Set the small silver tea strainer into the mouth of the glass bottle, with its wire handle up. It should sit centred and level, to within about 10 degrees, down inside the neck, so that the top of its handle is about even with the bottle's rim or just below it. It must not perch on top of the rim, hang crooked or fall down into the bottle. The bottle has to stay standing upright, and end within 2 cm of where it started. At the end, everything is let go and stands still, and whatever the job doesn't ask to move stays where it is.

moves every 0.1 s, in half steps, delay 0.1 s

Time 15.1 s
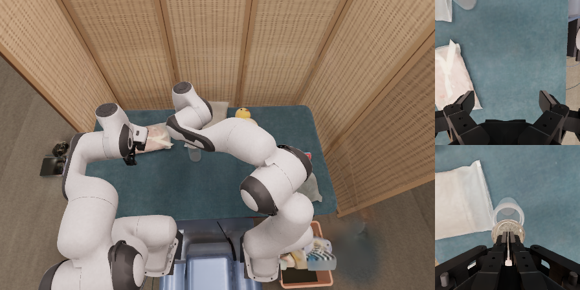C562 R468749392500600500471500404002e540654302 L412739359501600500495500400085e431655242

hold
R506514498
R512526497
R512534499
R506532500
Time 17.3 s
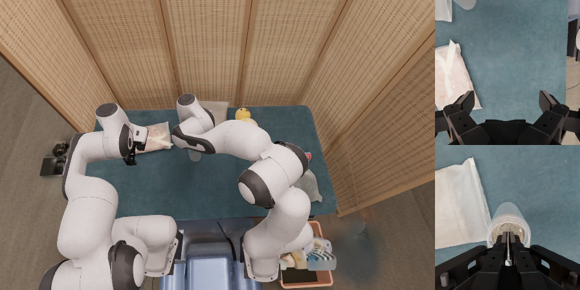C562 R470766392500600500471500404004e539656307 L412739359501600500495500400085e431655242

R500500500500500500508
hold
R500476500
R500456500
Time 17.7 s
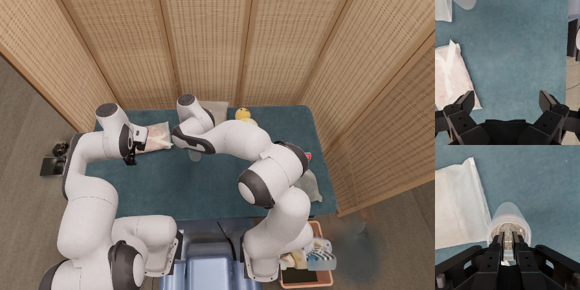C562 R470766392500600500471500404011e540655306 L412739359501600500495500400085e431655242

R500424498500500500514
R500410496500500500514
R500404496498500500540
R500404496498500500540
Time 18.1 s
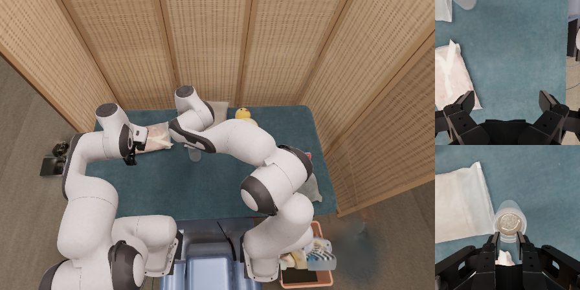C562 R470748392500600501471501404025e541653301 L412739359501600500495500400085e431655242

R500444498498500500540
R502484498498500500540
R500512498498500500540
R500506502500500502534
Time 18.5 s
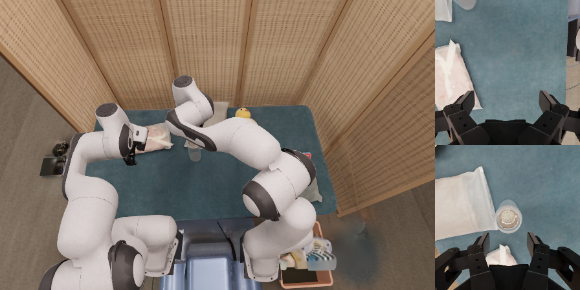C562 R470742392501600500471500404060e541652299 L412739359501600500495500400085e431655242

R500496500500500500525
R500496496500500500516
R500500498500500500507
hold
